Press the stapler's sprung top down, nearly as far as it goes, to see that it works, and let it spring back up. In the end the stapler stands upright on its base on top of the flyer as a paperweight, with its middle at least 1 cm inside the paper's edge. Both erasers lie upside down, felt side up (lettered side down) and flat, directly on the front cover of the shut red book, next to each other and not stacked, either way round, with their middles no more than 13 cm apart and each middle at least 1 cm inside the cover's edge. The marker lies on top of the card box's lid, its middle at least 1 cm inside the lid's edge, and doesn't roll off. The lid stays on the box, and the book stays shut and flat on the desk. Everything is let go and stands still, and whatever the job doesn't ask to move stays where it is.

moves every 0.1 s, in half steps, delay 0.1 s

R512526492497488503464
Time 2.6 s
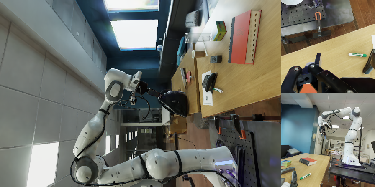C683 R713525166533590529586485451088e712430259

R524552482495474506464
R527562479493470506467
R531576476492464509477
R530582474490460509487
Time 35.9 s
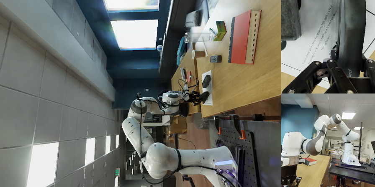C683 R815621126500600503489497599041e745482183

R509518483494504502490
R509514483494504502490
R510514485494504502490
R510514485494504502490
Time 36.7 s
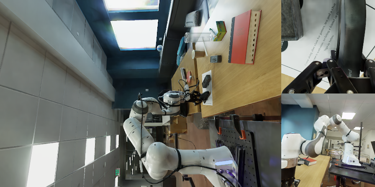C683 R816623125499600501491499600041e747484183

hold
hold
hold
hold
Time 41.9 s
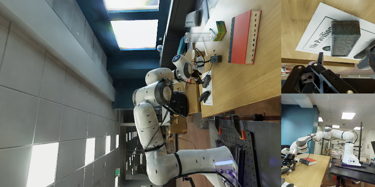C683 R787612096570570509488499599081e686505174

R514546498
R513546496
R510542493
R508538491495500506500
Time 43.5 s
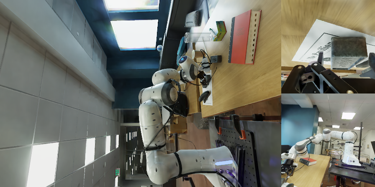C683 R790622097571570509489499599081e689513173

hold
R496500501
R496498501
R497498503
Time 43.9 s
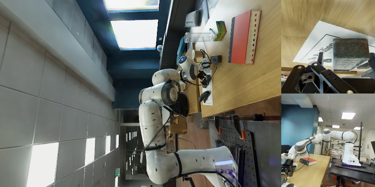C683 R790623096571570508489500599081e690513172

R497498503
R499498502
R499498502
R499498502
R499498502
R499498502502500499460
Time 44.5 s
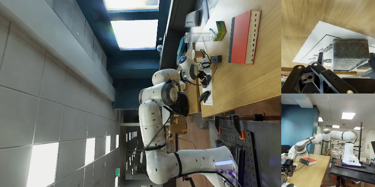C683 R790623096570571508488500599081e690513172

R499498502502500499460
R499498502502500499460
R499498502502500499460
R499498502502500499460
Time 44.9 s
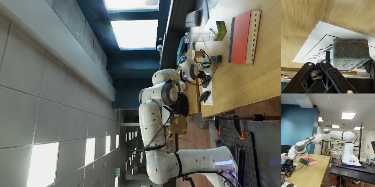C683 R790623096570571508488500599055e690513172

R499498502502500499460
R495452504501500502460
R491406505501502504460
R467370510501506512490
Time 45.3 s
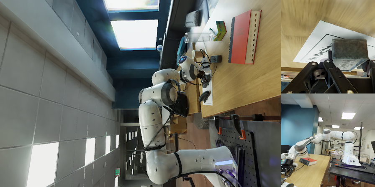C683 R790621095570571508489501599050e689510173

R444350516500510521490
R421374528501514531490
R408406535500516535490
R405436538501518537490
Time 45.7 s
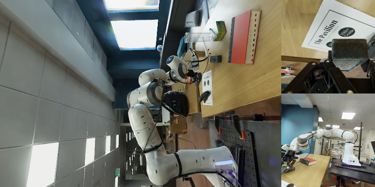C683 R783603094565576505492500600050e686494176

R401462538499520540490
R399474532499520540490
R410480527498520536490
R409482523499520538490
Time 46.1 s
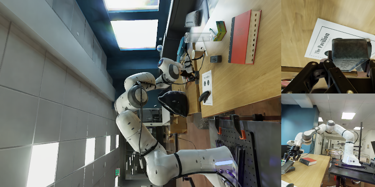C683 R768597098551586502500498600050e687477181

R412482520499520538490
R422482517498518536490
R423480516499518538490
R420480517499518538490
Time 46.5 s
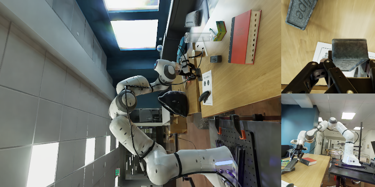C683 R754596101535594499510497600050e691466186

R428480517500516535490
R424480518502516535490
R419480522504516536490
R425482522506516534490
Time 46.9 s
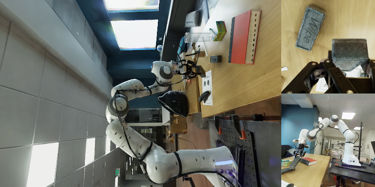C683 R741594103518598498518499598050e696459191

R423482523508516535490
R423482523508516535490
R431484520508516533490
R429486521508516533490
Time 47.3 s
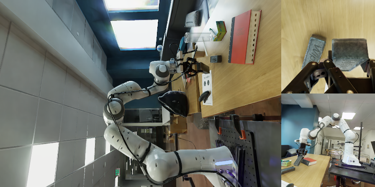C683 R727592105501600501526499596050e701454194

R427486520510516535490
R434488517510514533490
R431486514512516532490
R428486511512516532490
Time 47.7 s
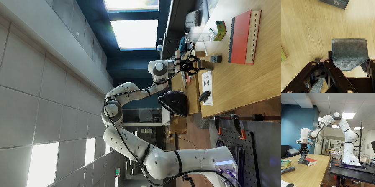C683 R713591109485599507534499594050e704452195

R435488507511514530490
R431490506512514532490
R429492506514516533490
R437496504513514530490
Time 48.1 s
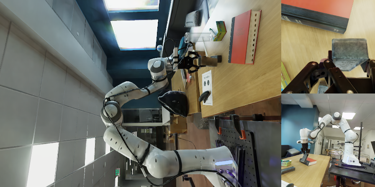C683 R700588112471594515542499591050e705452195

R436500502515514529490
R434504501515516531490
R437508498515514529490
R434512496517514530490
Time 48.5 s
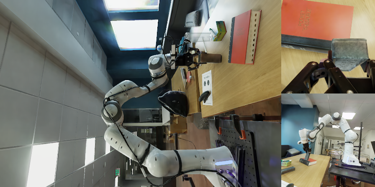C683 R687585115458588525550499587050e706453194

R436512496517514528490
R440514495516514527490
R463516488512508519490
R477530486511506516490
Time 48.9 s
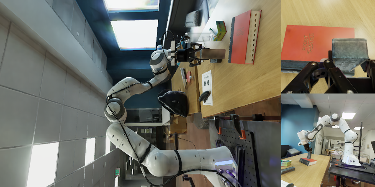C683 R675583118450579535557499582050e706457190

R487538485508504514490
R492544488508504512490
R494546487507502510490
R496542487507502508490
